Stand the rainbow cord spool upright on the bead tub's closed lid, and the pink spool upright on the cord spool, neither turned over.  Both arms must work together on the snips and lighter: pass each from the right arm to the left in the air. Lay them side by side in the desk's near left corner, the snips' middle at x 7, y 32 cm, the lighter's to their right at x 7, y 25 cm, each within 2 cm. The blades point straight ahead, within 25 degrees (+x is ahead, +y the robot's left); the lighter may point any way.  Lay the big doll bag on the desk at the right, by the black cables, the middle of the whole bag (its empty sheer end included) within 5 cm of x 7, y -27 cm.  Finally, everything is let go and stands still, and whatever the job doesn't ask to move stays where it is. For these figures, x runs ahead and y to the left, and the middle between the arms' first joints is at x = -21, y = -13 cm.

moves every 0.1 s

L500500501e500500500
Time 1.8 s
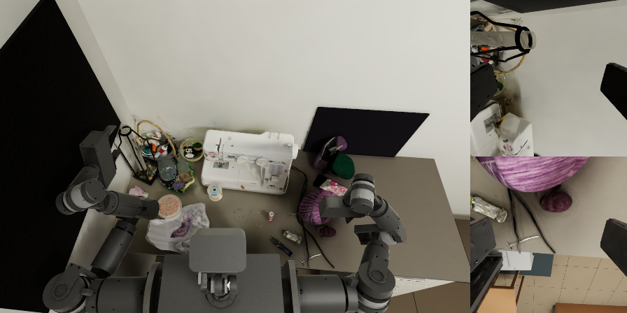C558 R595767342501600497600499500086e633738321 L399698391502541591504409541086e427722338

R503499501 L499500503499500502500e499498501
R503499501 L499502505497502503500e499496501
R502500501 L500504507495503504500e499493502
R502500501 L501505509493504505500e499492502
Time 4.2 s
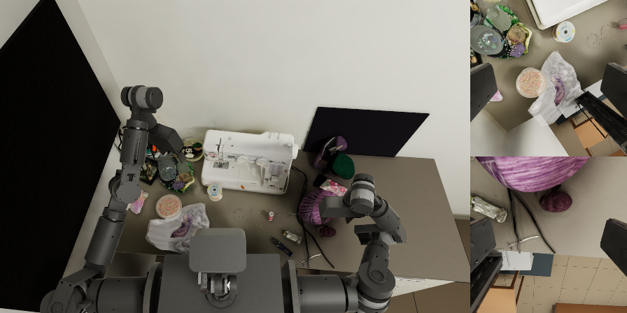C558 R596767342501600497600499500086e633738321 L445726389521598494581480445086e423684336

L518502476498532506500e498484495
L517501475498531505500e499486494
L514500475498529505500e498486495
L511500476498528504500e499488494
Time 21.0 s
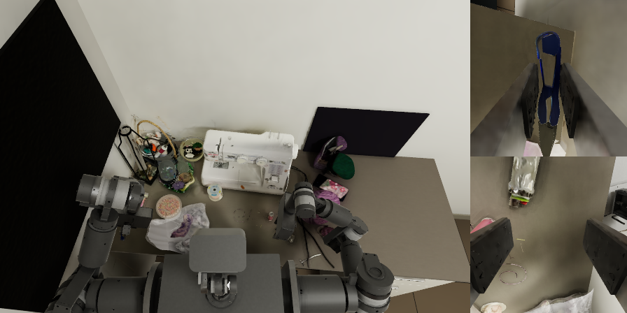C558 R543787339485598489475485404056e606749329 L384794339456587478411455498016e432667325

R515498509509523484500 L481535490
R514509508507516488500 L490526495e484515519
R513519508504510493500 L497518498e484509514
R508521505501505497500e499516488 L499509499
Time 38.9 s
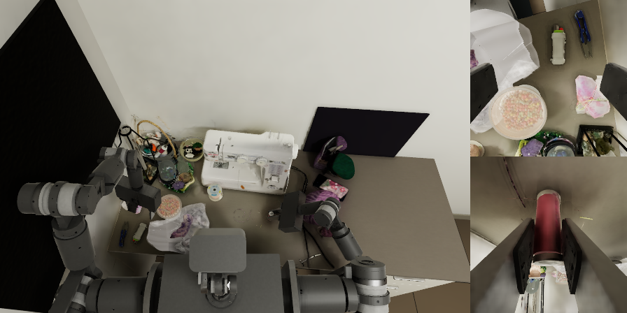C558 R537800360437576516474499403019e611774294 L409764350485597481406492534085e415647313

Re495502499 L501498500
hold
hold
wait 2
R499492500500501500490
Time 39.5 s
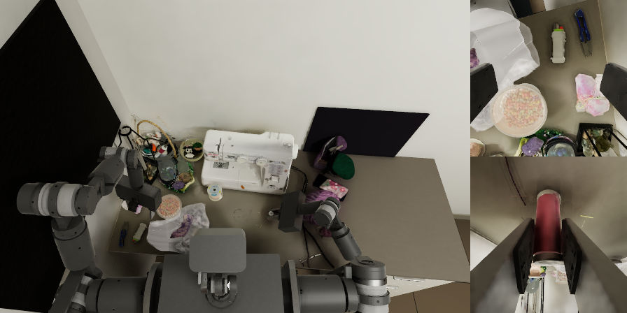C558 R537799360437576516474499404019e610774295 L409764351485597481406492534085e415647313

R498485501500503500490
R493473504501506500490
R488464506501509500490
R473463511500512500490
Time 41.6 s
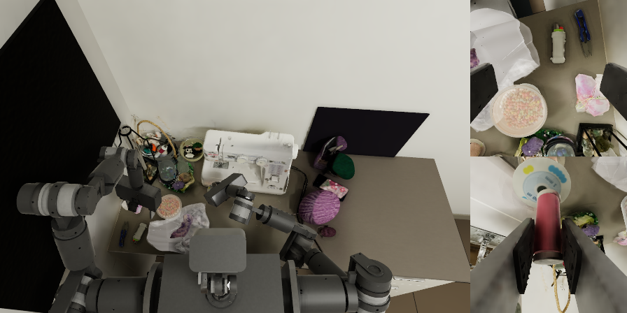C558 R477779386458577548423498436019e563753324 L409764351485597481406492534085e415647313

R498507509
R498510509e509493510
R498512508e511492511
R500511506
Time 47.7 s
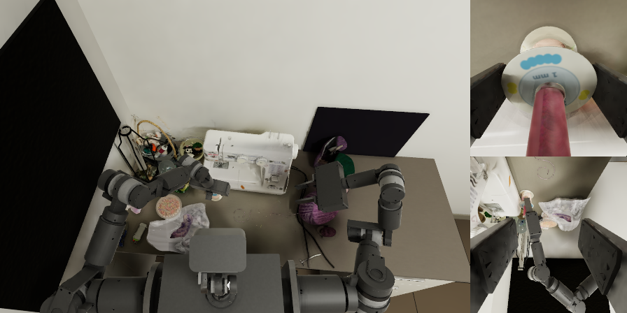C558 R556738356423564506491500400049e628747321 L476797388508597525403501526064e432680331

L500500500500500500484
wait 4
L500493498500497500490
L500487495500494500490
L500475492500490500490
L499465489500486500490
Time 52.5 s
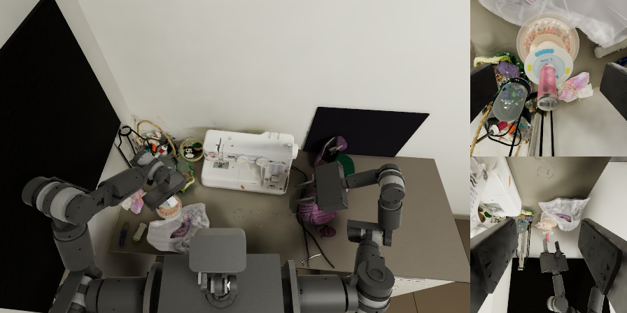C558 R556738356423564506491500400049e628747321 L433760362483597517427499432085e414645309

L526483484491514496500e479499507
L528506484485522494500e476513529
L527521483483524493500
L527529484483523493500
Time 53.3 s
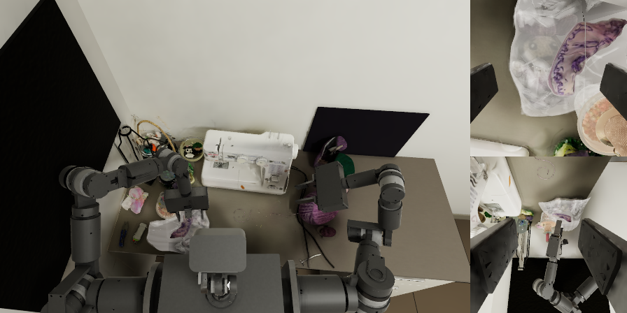C558 R556738356423564506491500400049e628747321 L456780349500598478400498492085e410667333

L512525491492511497500
L508516493494507498500
L504507498497504499500
L501502499
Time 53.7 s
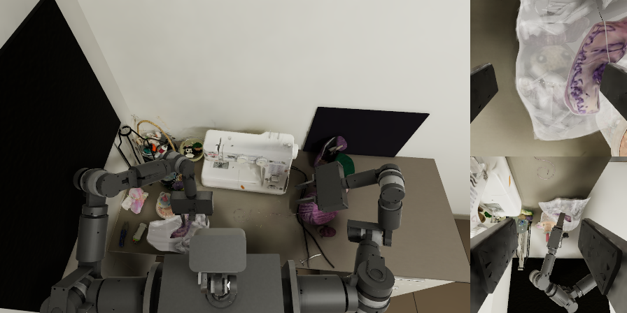C558 R556738356423564506491500400049e628747321 L459786347500596471400501501085e412676337

hold
hold
L499507498
L499513496
L499523496
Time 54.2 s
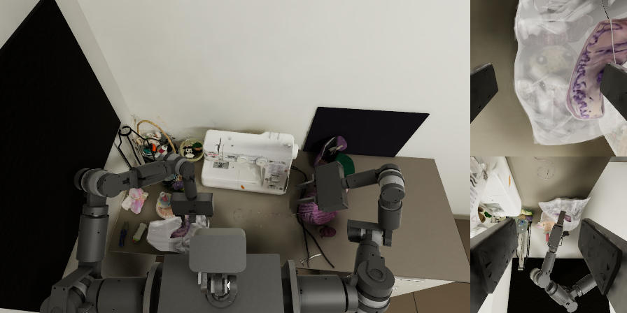C558 R556738356423564506491500400049e628747321 L459788347501596471400501501085e412677337

L499531496
L499529496
L500525498
L500520500
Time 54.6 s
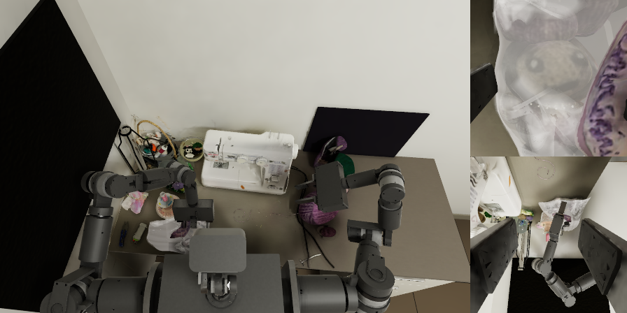C558 R556738356423564506491500400049e628747321 L459801345500596471400501501085e414684340

L500515500
L500508500500501500460
L500502500500501500460
L500500500500500500460
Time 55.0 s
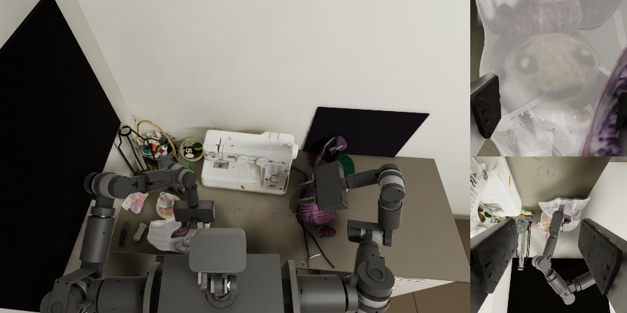C558 R556738356423564506491500400049e628747321 L459804345500596471400501502055e415687340

L500500500500500500460
L500500500500500500460
L500500500500500500460
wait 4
L504494499
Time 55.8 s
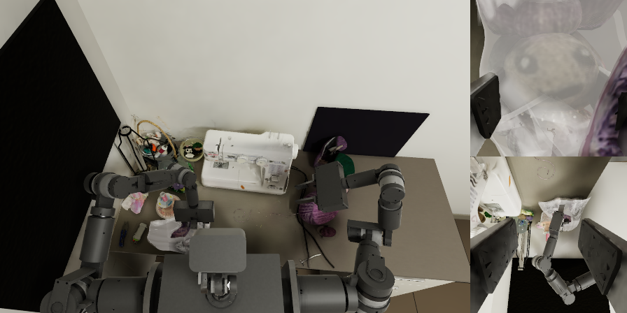C558 R556738356423564506491500400049e628747321 L459804345500596471400501502055e415686340

L508487498500498500490
L518478498500495500490
L527472499500493500490
L532477502499485498490
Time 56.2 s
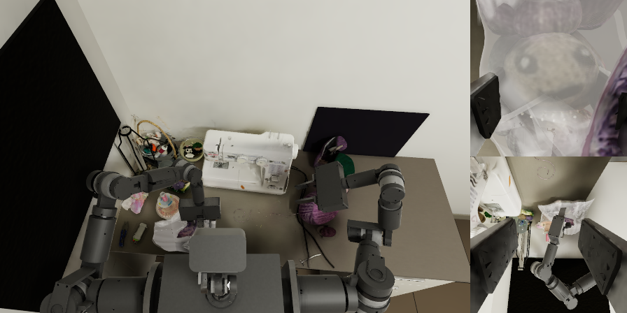C558 R556738356423564506491500400049e628747321 L468795345504595470400501491054e418683338

L534483503497477497490
L536489506496473496490
L537494508496471496490
L538497509496471496490
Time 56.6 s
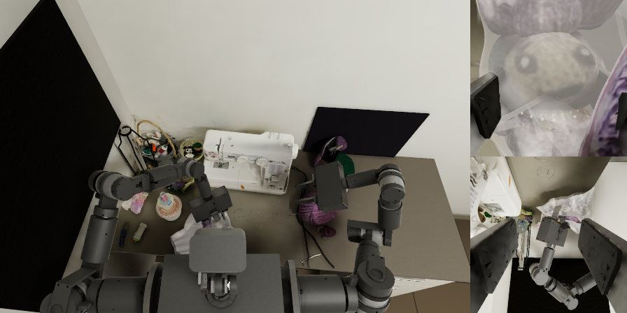C558 R556738356423564506491500400049e628747321 L484790348522593470413504450055e420683338

L539499510496472495490e500509503
L539499510497471495490e500508502
L538499510496471496490
L538499511496471496490
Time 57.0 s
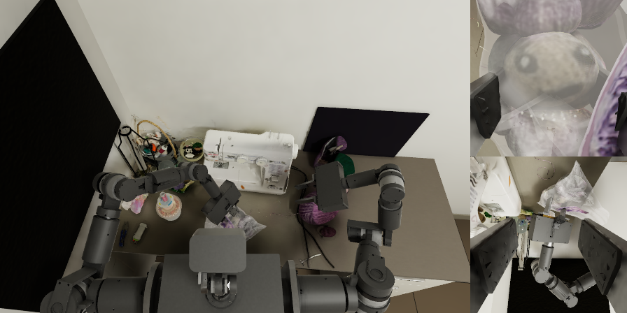C558 R556738356423564506491500400049e628747321 L501789353540589479445505417055e421686338

L538500510496471496490
L537501510496472495490
L537503510497472495490
L532510509497476497490
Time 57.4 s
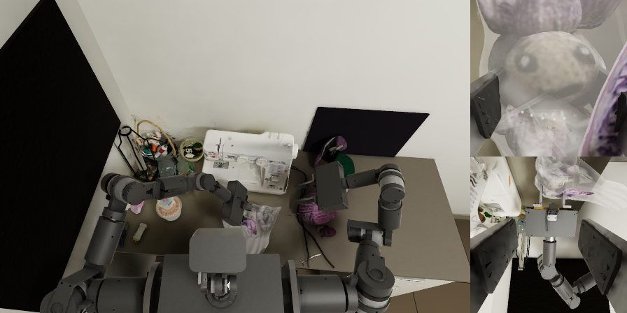C558 R556738356423564506491500400049e628747321 L516790357551586492482502402055e426687336

L527515507498482498490
L521521506499491499490
L516525504
L509521501e504526502
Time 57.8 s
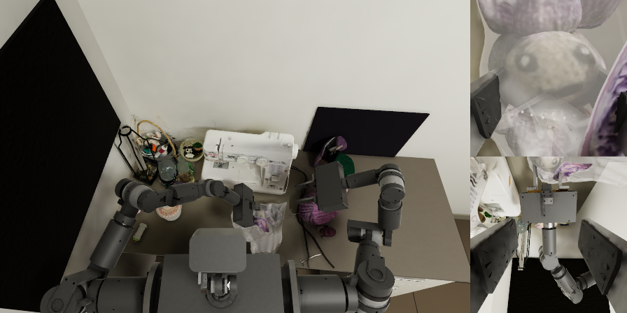C558 R556738356423564506491500400049e628747321 L526799360553585499498500400055e435696334

L502517499e498519504
L499510499
L499503499
hold
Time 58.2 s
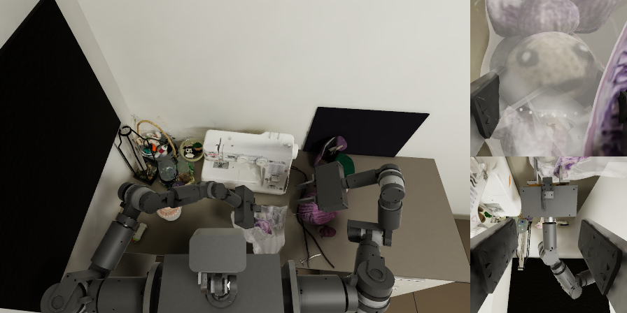C558 R556738356423564506491500400049e628747321 L527802360553585499498500400055e434700335

hold
hold
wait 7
L500500500500500500531
L500500500500500500531
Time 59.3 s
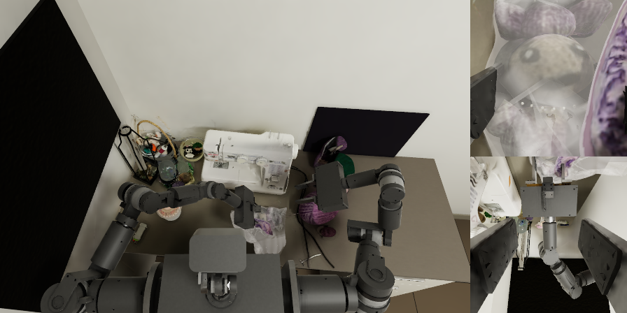C558 R556738356423564506491500400049e628747321 L526803359553585499498500400075e434700335

L500500500500500500520
hold
hold
hold
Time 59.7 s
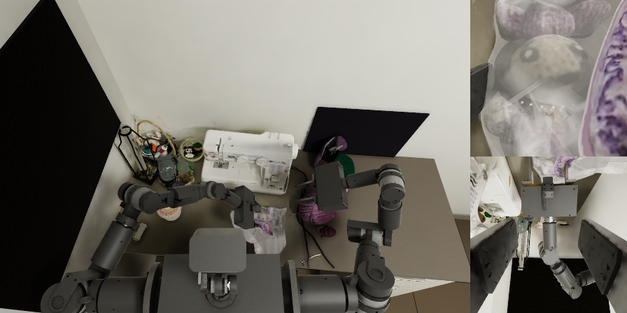C558 R556738356423564506491500400049e628747321 L526803359553585499498500400085e434699335

L498493500
L496487500
L492476500
L489466499
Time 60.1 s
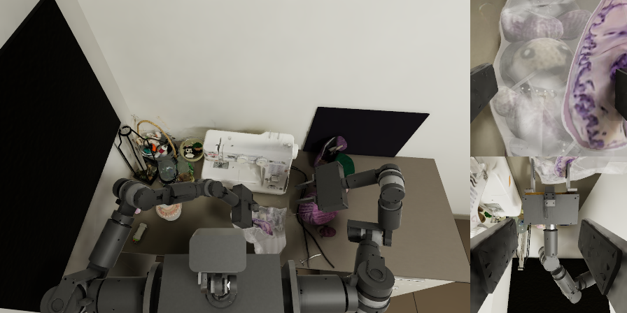C558 R556738356423564506491500400049e628747321 L523795358553585498497499400085e431693335

L485457501501508499500
L481452499500516499500e475477505
L482457499500517500500
L485464499500518500500
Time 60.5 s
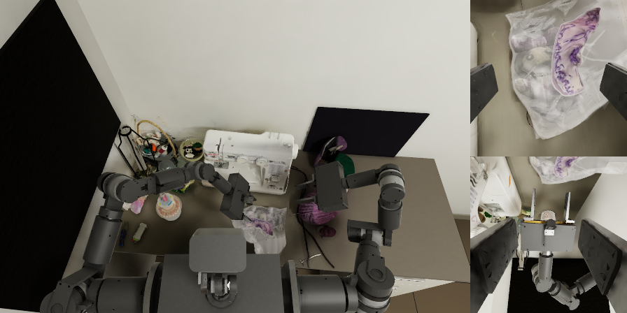C558 R556738356423564506491500400049e628747321 L516777357552584486475500403085e423684337

L490475499500514500500
L493484500500509500500
L496492500500504500500
L500498500
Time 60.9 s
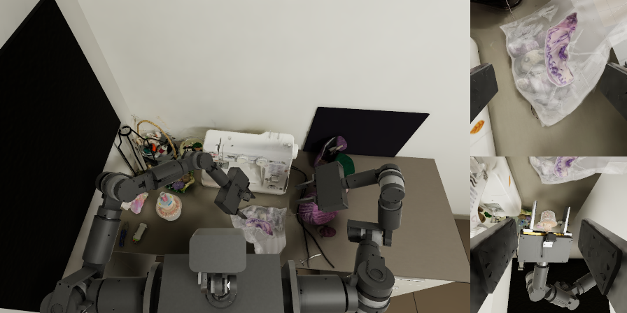C558 R556738356423564506491500400049e628747321 L513771357550584480463500407085e422683337

hold
hold
hold
hold
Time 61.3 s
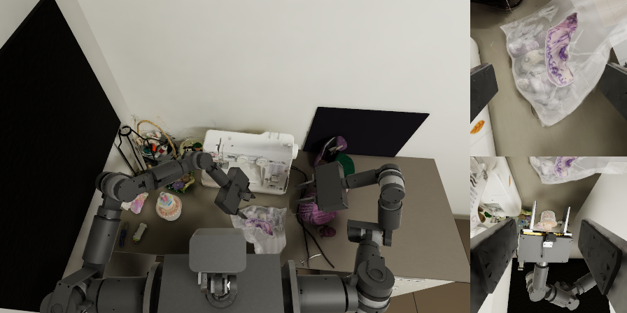C558 R556738356423564506491500400049e628747321 L514771357550584480464500407085e422683337

hold
hold
hold
hold
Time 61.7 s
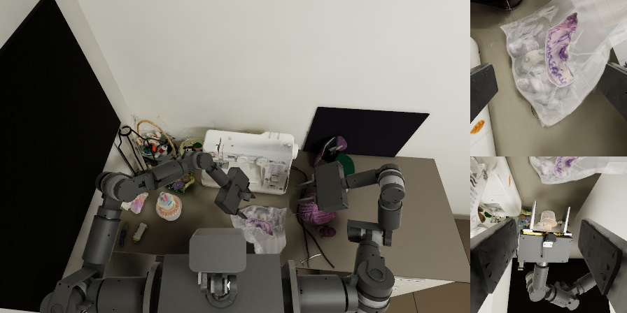C558 R556738356423564506491500400049e628747321 L514771357550584480464500407085e422683337

hold
hold
hold
hold
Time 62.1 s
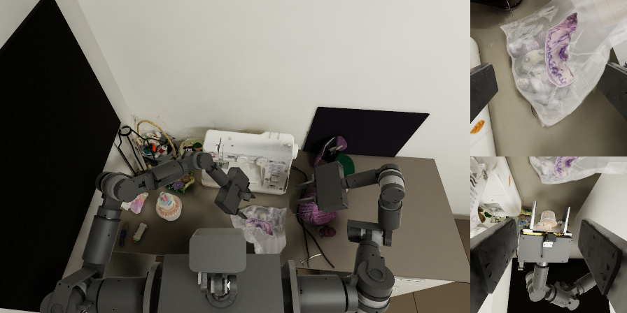C558 R556738356423564506491500400049e628747321 L514771357550584480464500407085e422683337

done
